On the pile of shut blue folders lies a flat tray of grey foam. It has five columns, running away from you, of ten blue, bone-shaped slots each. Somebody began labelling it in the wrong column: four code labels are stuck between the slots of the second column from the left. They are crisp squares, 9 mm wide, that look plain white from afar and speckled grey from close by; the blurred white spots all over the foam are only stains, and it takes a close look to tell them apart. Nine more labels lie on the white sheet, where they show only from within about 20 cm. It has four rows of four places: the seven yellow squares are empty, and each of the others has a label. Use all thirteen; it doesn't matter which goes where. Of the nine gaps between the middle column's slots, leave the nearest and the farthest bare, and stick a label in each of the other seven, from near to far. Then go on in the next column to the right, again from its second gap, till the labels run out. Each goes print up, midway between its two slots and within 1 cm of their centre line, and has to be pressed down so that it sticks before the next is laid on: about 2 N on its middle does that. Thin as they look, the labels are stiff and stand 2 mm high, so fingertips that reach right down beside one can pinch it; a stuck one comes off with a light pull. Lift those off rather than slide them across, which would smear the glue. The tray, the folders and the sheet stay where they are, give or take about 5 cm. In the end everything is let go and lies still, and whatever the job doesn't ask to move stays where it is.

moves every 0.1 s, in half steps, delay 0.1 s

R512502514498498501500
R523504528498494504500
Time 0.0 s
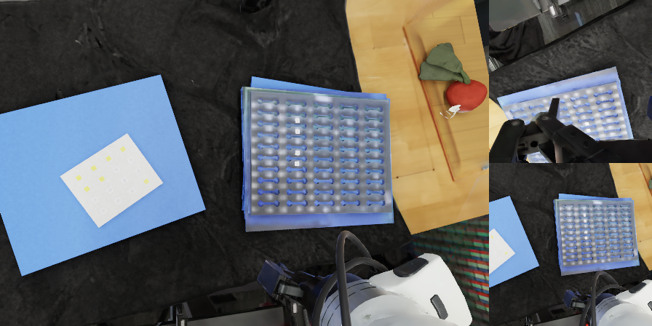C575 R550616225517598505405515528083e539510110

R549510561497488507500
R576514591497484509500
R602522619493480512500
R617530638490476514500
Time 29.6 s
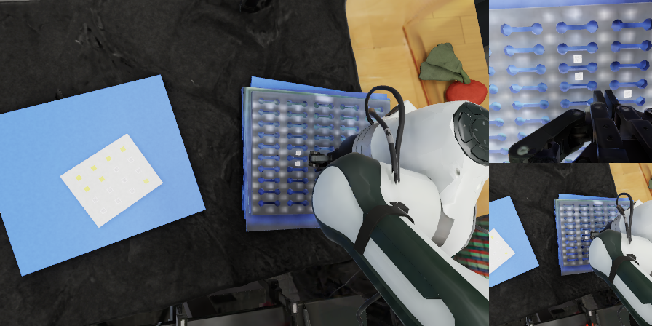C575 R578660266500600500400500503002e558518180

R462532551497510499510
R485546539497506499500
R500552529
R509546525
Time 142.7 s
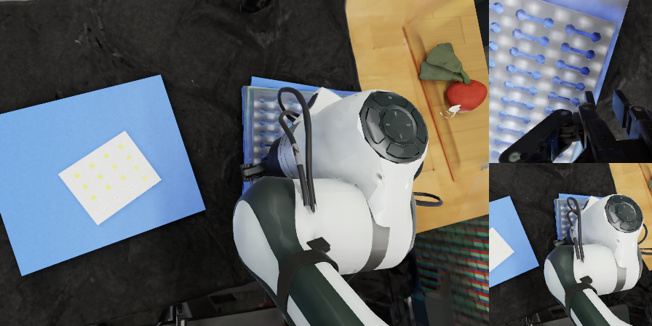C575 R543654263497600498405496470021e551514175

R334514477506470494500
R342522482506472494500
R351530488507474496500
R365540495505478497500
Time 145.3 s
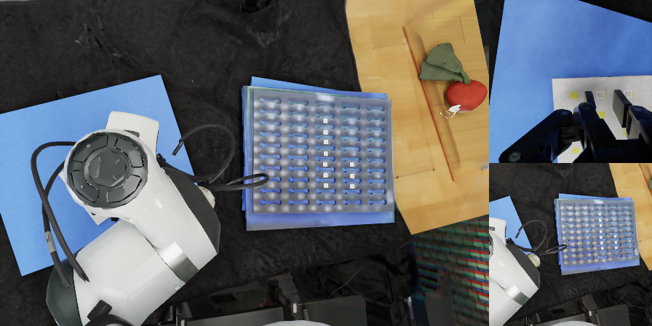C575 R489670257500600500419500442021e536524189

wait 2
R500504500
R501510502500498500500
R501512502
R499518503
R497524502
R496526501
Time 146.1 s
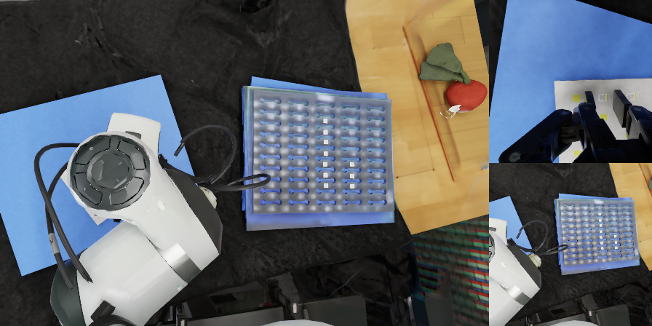C575 R490671257501600500419501442021e536524189

R494530502
R495530503
R495532503
R495536503
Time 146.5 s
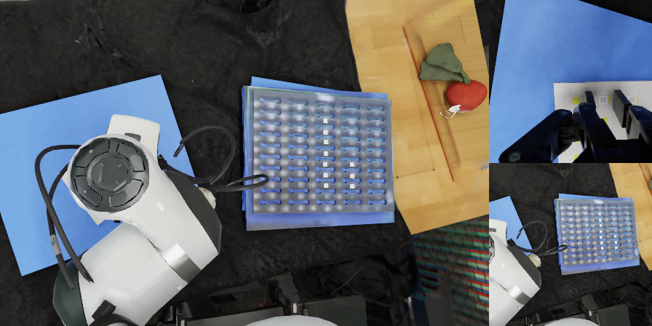C575 R490672257501600500419501441021e536524190

R496542501
R500500500500500500500
hold
hold
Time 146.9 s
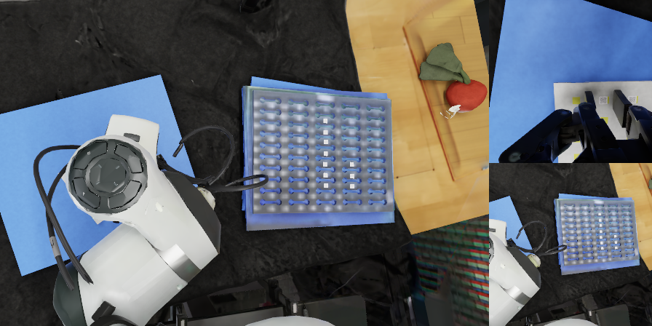C575 R490672257501600501419502441021e535524190

hold
R500502500500500500493
R500504500500500500493
R500504500500500500481
R499504498500500500486
R501504497500500500488
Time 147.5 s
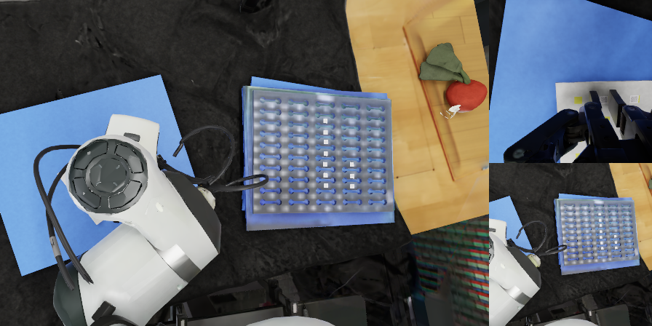C575 R490672257501600501419502441009e535524190

R501504497500500500494
R499504498500500500494
R501504497500500500494
R499504498
R501504497
R499504498
R499504498
R501486497
R501470497
R527442501498504501494
R554416505498510501494
R606408509496518501494
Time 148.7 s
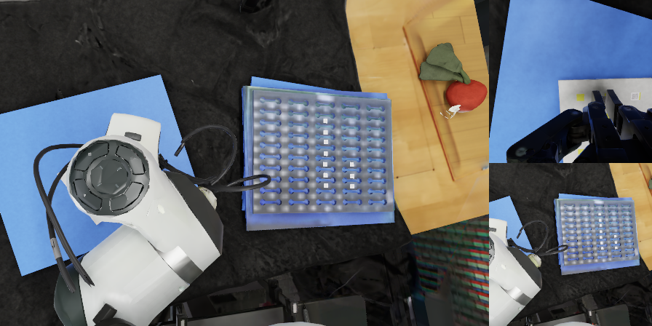C575 R491670258501600503418502442006e536523188

R649410508496522501494
R676426506494526502494
R687440504494528502494
R687456504494528502494
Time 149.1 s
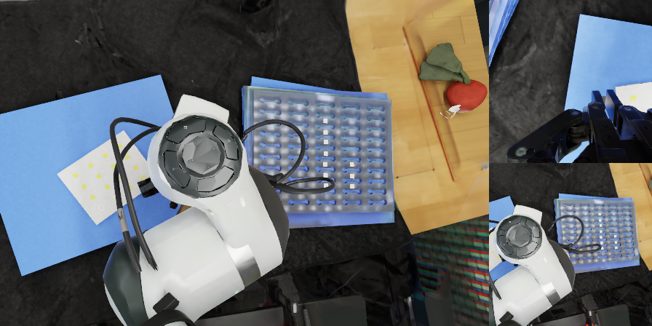C575 R509660263501600503412503452006e542517181

R682466505492528503494
R676474506493528504494
R674478510493530504494
R674484513494530506494
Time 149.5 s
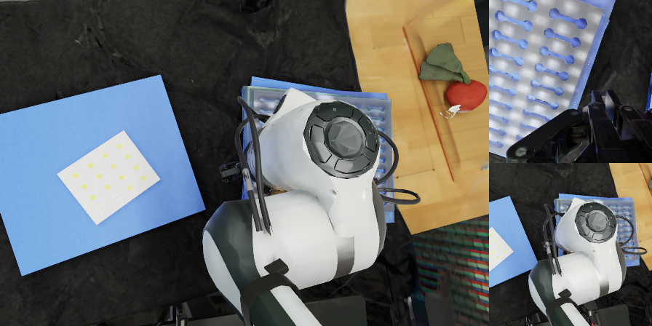C575 R543655266503600503405504470006e550514176

R672488518494528506494
R662494525494526506494
R653502529494526509494
R633514532494522509494
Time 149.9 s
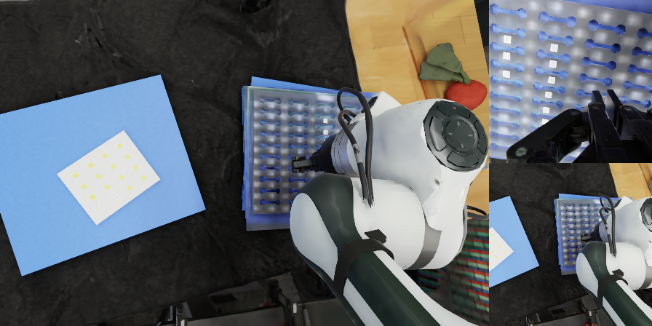C575 R572654267504600503401504486006e556515176

R622522532494520509494
R601530534494516509494
R587534531495514511494
R561540527495510511494
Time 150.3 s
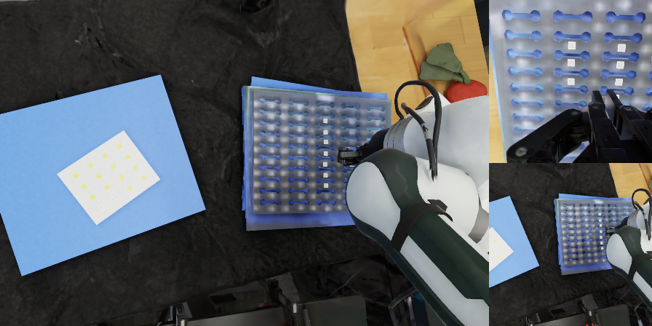C575 R593656269504600502400504498006e563518180

R543544525495506511494
R519540521495502511494
R504534521497500509494
R496524519498498508494
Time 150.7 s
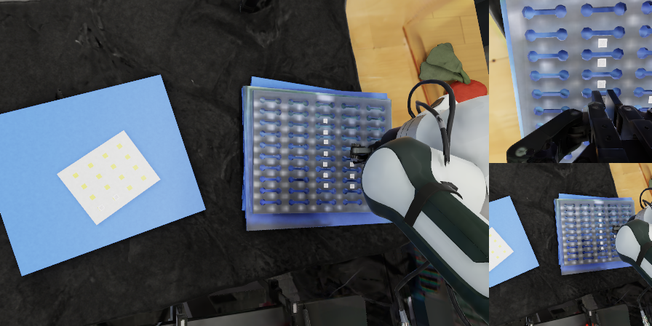C575 R600662270503600500400503503006e567523185

R495516518498498508494
R495508518500498507494
R495504518500498507494
R495504518500498507494
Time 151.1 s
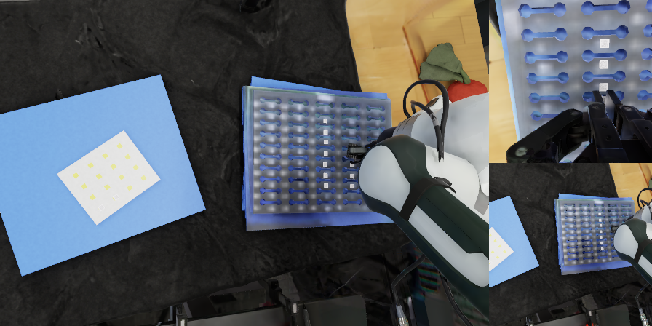C575 R600664270503600499400503503006e568524186

R495504518500498507494
R495504518500498507494
R495504515500498507494
R496502508
R497500502
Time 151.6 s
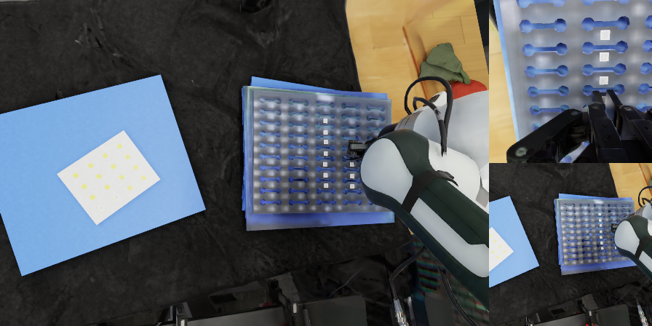C575 R600665272501600500400501503006e568525187

hold
R498498497
R499498496
R499498496
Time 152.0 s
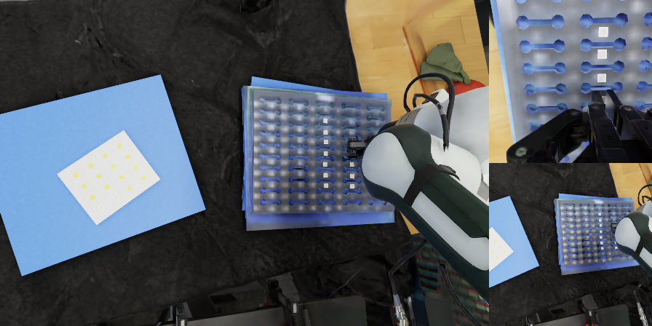C575 R599665273500600500400500502006e569526188

hold
hold
hold
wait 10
R501498497499500498514
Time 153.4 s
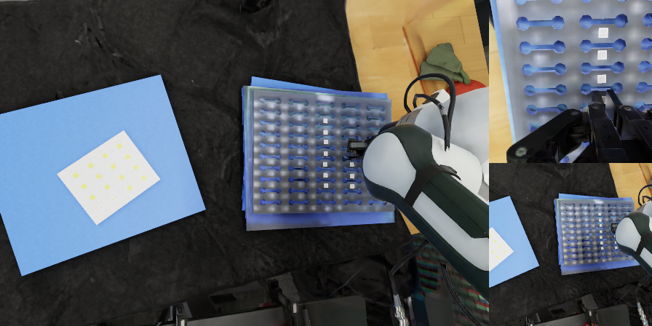C575 R599665272499600499400499502006e569526188

R501498497501500497505
R502498499501500497510
R500498500
hold
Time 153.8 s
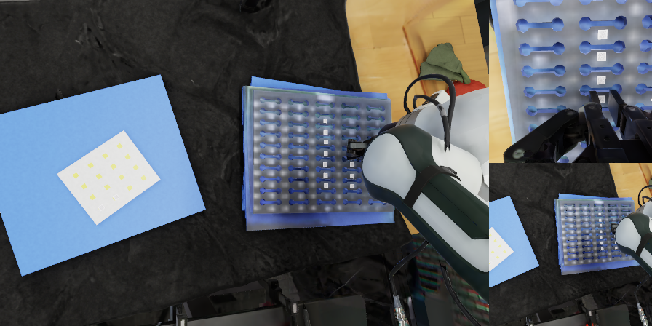C575 R599665272499600499400499502012e569525188

hold
hold
hold
R504502502
